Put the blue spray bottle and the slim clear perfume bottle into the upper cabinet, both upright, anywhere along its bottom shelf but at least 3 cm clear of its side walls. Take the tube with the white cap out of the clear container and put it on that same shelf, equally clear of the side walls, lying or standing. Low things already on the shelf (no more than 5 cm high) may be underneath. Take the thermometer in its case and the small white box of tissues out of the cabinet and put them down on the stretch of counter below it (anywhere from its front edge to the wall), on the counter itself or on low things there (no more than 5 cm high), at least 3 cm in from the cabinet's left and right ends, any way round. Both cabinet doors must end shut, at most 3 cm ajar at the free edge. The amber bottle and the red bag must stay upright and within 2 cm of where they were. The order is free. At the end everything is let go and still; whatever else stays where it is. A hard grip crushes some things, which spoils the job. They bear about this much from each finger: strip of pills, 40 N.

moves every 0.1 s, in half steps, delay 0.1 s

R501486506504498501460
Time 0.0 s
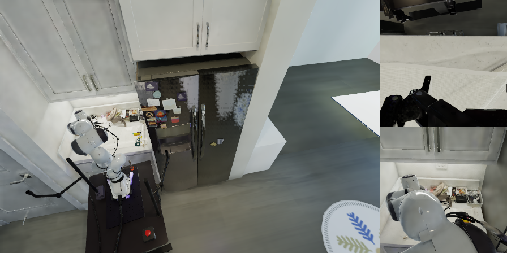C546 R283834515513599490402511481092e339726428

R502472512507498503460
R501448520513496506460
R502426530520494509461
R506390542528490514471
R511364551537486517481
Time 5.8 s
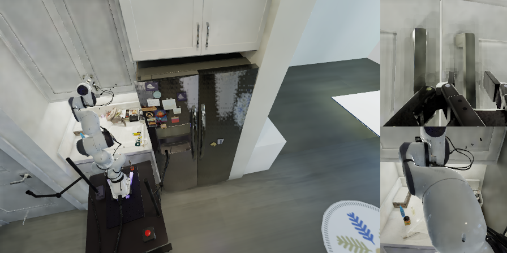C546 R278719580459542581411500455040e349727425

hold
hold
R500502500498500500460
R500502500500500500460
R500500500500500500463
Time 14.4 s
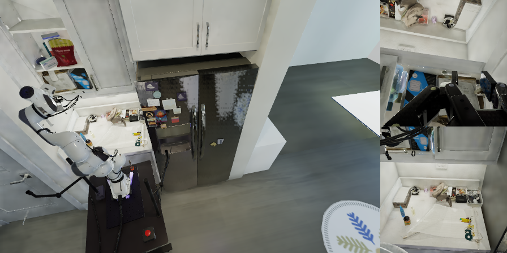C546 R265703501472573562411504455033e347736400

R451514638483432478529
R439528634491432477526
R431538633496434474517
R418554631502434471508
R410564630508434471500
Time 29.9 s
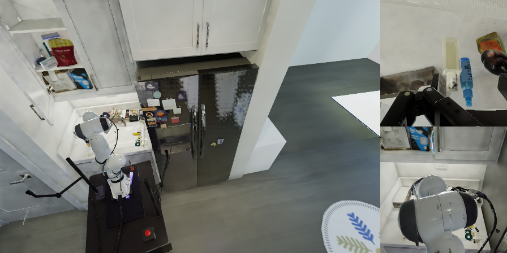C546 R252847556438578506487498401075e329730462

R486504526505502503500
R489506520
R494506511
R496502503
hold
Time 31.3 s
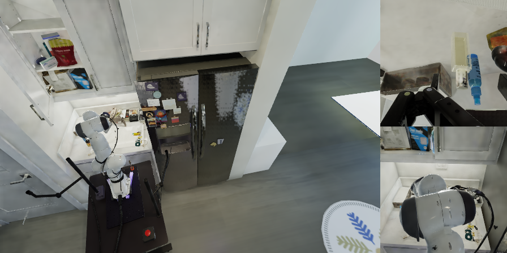C546 R250848560437577508487500401075e327731465

R503498495
R503500495
R503502495
R503502495
R503502495
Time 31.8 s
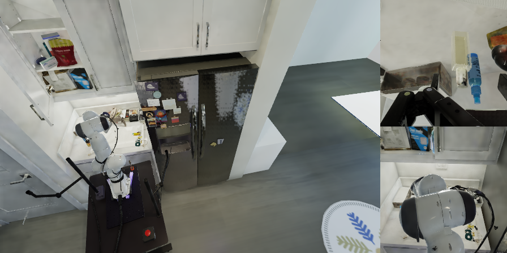C546 R250847560437577509487500401075e328731465

hold
hold
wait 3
R486514502498502500500
R472530504498506500500
R455552509498508500500
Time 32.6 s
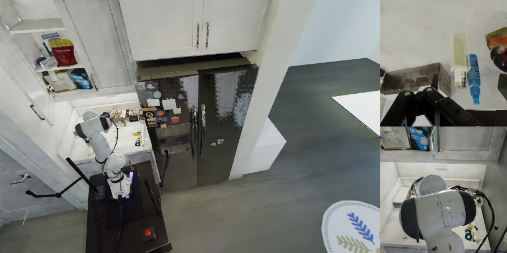C546 R250848559437577509486500401075e327731465

R439574513500510500500
R436578517500508500485
R439572523502506500485
R445562528502502500488
R452552531
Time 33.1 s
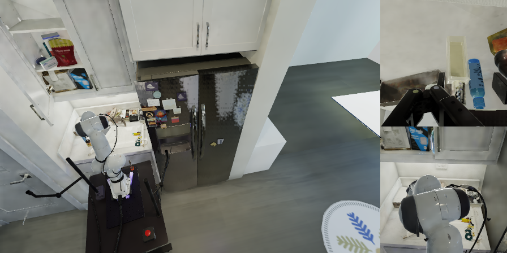C546 R242857558437577512479498402061e323734471

R456546531
R460544528
R467534525
R475526522
R479518519
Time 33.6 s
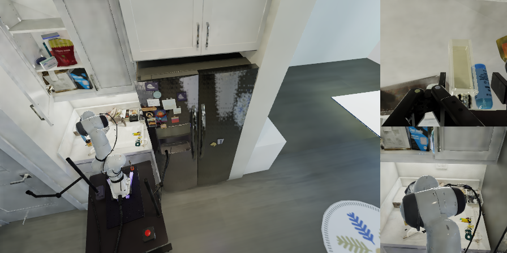C546 R238863559438577512479498402060e320738476

R483514519
R484512516
R484512514
R486512512
R491510509
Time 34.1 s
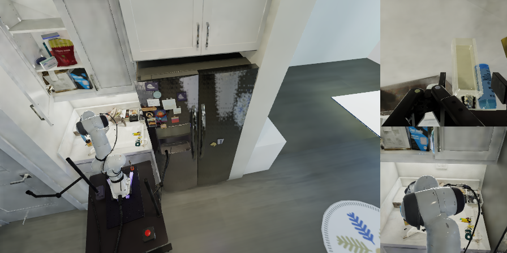C546 R236864561437577512479499402060e319739478

R495506507
R501502504
hold
R502496500
R504496497
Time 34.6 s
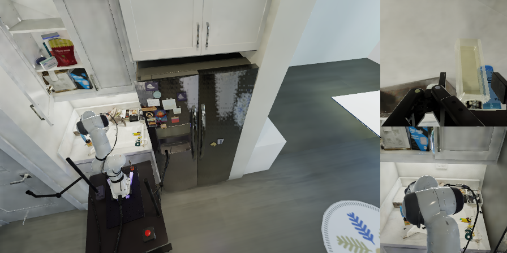C546 R235865562437577513480499402060e319740480

R504496497
R504496497
R504496497
R504496497
R504496497
R504496497
R504496497
R501496496
R501496496
R501498494
R501500496
R503502495
R503502495
R501500496
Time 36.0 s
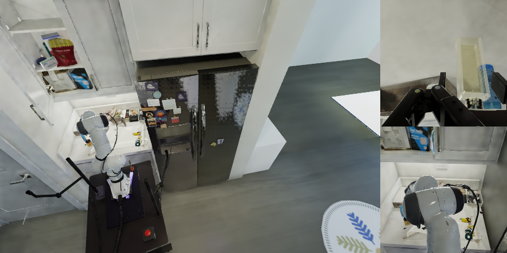C546 R235865562437577513480499402060e319740480

hold
hold
hold
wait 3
R500500500500500500460
R500500500500500500460
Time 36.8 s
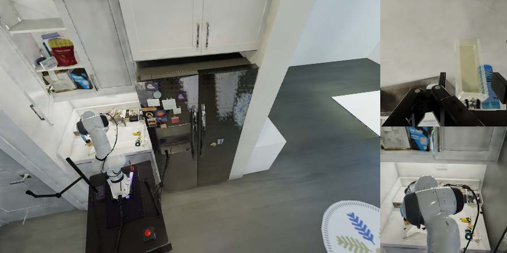C546 R235865562437577513480500402058e319740480

R500500500500500500460
R500500500500500500460
R500500500500500500462
R500500500500500500464
R500500500500500500464
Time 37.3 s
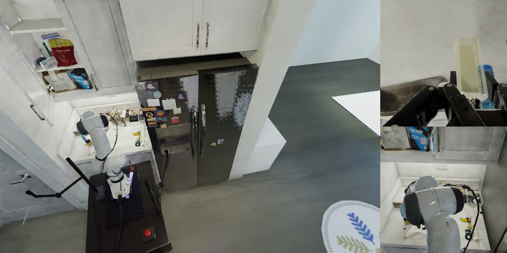C546 R235865562437577513480499402036e319739479

R500500500500500500464
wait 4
R500474500
R500446500
R502408498500502500490
R507380495500504500490
R522362483500512500490
R536356472500518500490
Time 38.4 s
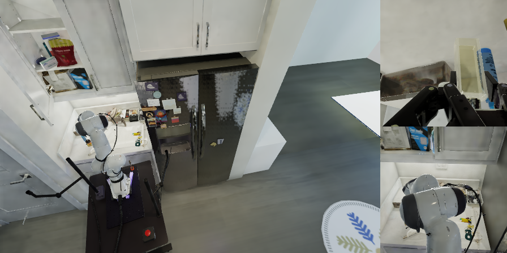C546 R235853563437576514478500402036e321736473

R558356453498530498490
R572358441498540498490
R579368434498544498490
R580378436499546496490
R573384443501544496490
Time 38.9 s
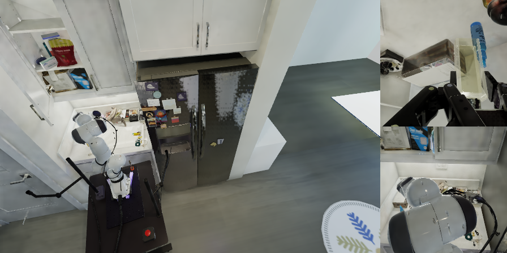C546 R246826556441577526456497410036e330727446

R563388450504542497490
R555380464504540497490
R553372476504540497490
R541348490504538497490
R533330501502536500490
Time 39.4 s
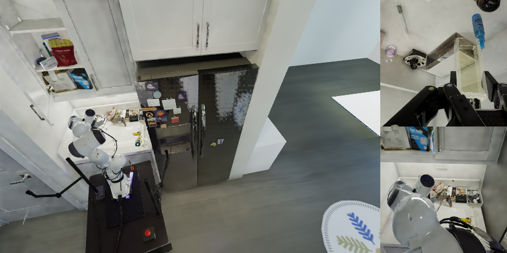C546 R255807549450577539437499422036e336727423

R515314518502532500490
R499304533502526500490
R485302547500522500490
R476304558500520500490
R471304565500518500490
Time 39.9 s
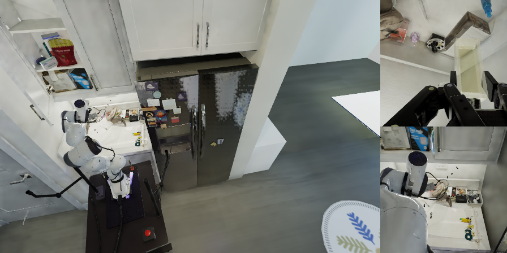C546 R258775550458577548424500435036e333731409

R468304571498518502490
R466304574498516502490
R467306578498516502490
R464318584499514504490
R462328588497514505490
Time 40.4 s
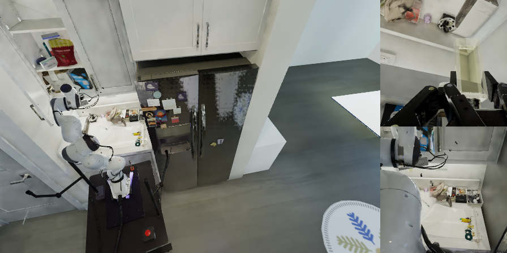C546 R255743556466577554417502444036e328729418

R454362604497510507490
R450388616497508507490
R444426627497504508490
R441452634497502510490
R441472634496500513490
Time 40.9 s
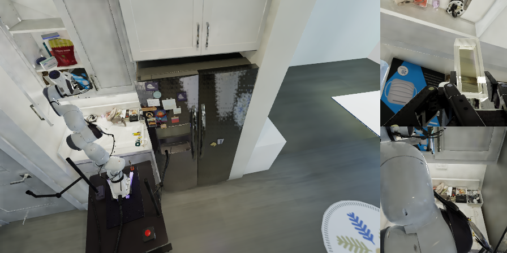C546 R247725569472578556414505450036e326727441

R442484632496500513490
R444494617496498515490
R445502605496498515490
R457508581496498513490
R468510559496500511490
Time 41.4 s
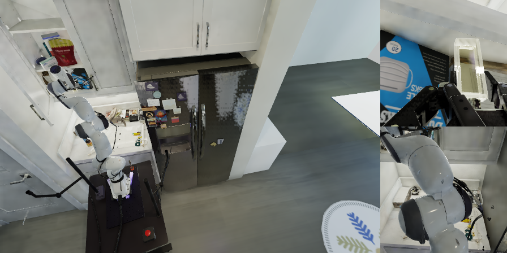C546 R239726587471577556413504450036e326732466

R480510541497500508490
R486510530499500506490
R491512524
R491514522
R491512520
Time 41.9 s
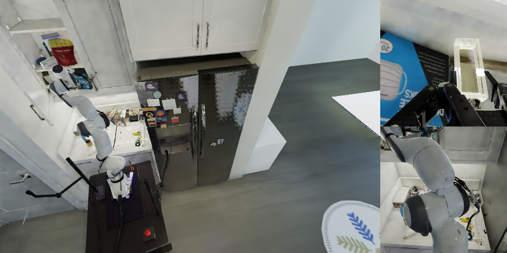C546 R236730591469578554414501449036e325734472

R493508519501502506490
R495502521501502506490
R497498521503502506490
R497498521503502506490
R497498521503502506490
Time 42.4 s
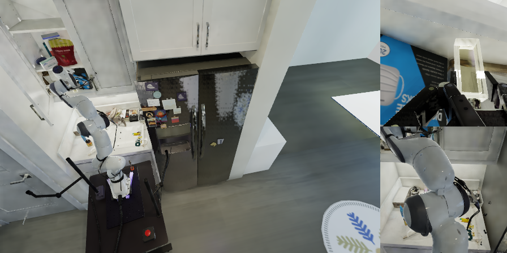C546 R236731591469578554414501449036e325734473

R497500519
R498500516
R499500510
R501498506
hold
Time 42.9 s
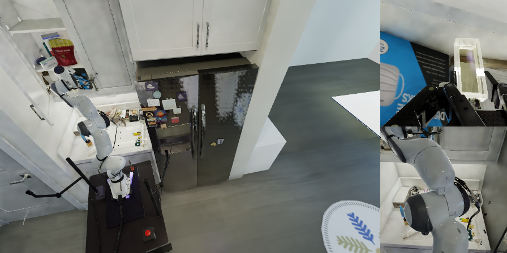C546 R235731594468577555413499450036e325735473

hold
hold
R500498500500500500518
R500498500500500500518
R500498498500500500518
R500500498500500500511
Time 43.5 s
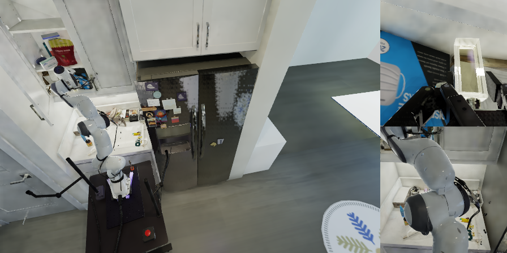C546 R235731594468577555413500450047e325735473

hold
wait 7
R508498483
R517494467
R535488438
R554484413
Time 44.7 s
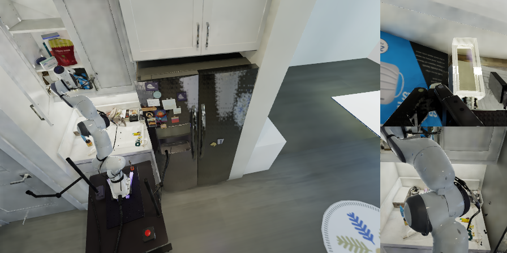C546 R235730592466576555414498450054e326734471

R572492395501498496500
R582506383501500492500
R587546390503498492500
R586578398505496491500
R581616415505492493500
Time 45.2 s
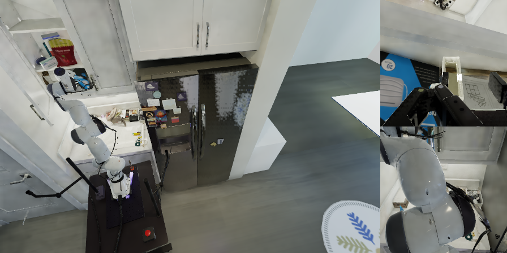C546 R243728575463577552416496446054e328727448

R576642424505490493500
R570662425505486495500
R563670422505484495500
R561672418506482497500
R561670416506480497500
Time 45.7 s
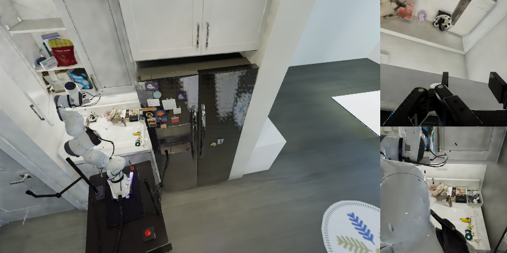C546 R254756562460578549421498439054e330728423

R558668415506480499500
R556666415504478499500
R543668421504476499500
R530668427506472499500
R502668443506468499521
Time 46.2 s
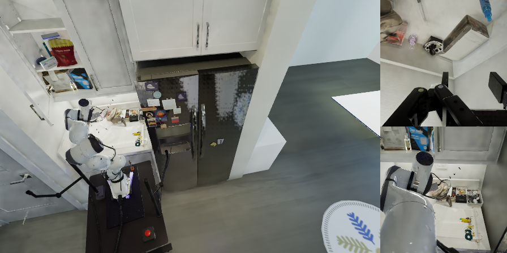C546 R261784550454578544429498430054e337730413

R481666454504464499521
R454654474504460499519
R434642493502458500509
R415632512502458500500
R405624526502458500500
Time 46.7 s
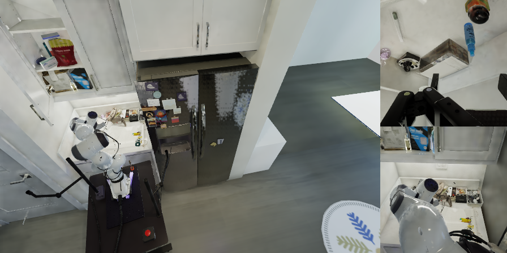C546 R257813542446577534446498416075e342728422

R390622538502458500500
R379622546504458499500
R380620550504466499500
R382620552504474499500
R400600547504484501500
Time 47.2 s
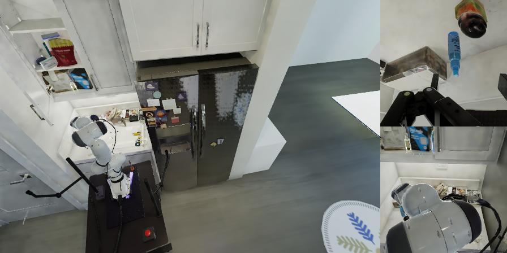C546 R240835544440577520467498406075e331727447

R417578540504490501500
R442546531504494501500
R459520522504496501500
R472502514
R479494509505498503500
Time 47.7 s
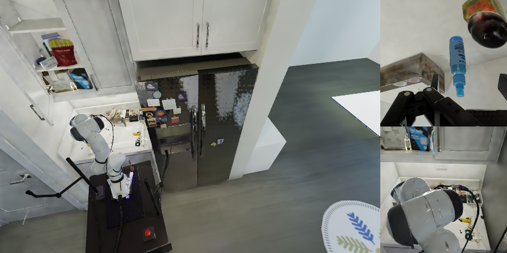C546 R230848549440578516472498404075e320731461

R483494507
R484496504
R486500502
R490502501
R494504503
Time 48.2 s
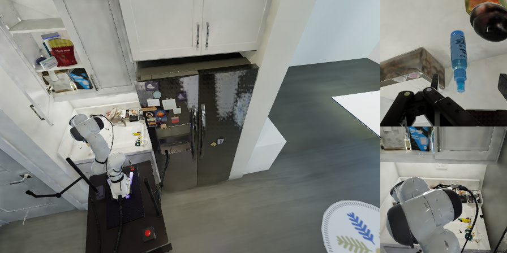C546 R228847549438577517472499404075e319731462

R498502502
hold
hold
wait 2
R490514503
R477530507
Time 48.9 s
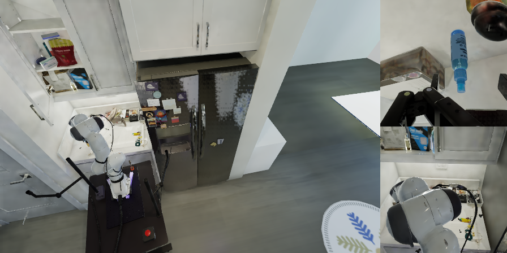C546 R227848550438577517472500404075e318732463

R460552514
R446568520
R447570522500498498485
R451564521500500498485
R457552520500500500488
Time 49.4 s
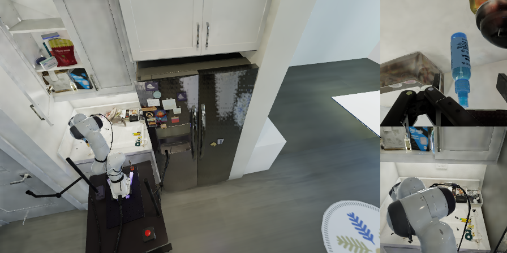C546 R221856551438577517473499404067e313736469

R460542516
R464534515
R468530513
R477520509
R485512506
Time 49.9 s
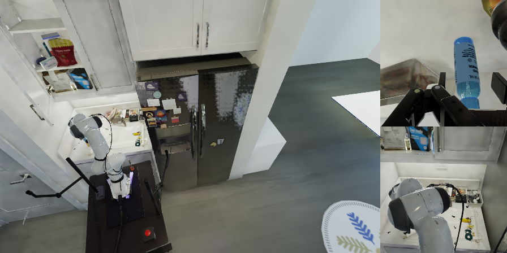C546 R215864553438577517473499404060e308742476

R490504503
R494500501
R496498499
hold
hold
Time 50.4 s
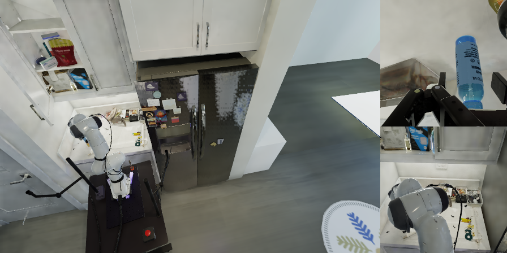C546 R214865554438577517473499404060e306743477

hold
hold
hold
R502500502500500500460
R502500502500500500460
R502500502500500500460
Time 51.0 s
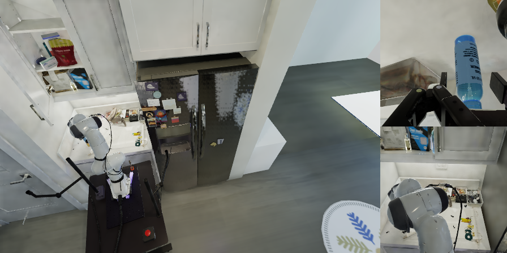C546 R213865554438577517473499404052e306743477

R502500500500500500460
R502500500500500500462
R502500500500500500469
R502500500500500500470
R502500500500500500470
